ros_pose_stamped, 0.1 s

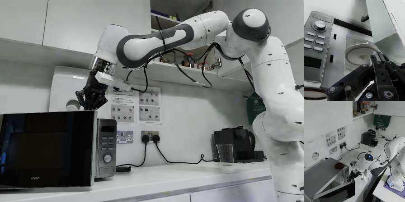R 337 559 245, 42 24 -87, -48 88 0, 0. Camera -349 605 119, 88 -40 26, -40 -91 -4
pose: {position: {x: 0.3370, y: 0.5589, z: 0.2445}, orientation: {x: -0.241, y: 0.937, z: 0.064, w: 0.243}}
gripper: {position: 0.0005}

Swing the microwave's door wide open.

pose: {position: {x: 0.2907, y: 0.5740, z: 0.2425}, orientation: {x: -0.324, y: 0.910, z: 0.088, w: 0.244}}
gripper: {position: 0.0000}
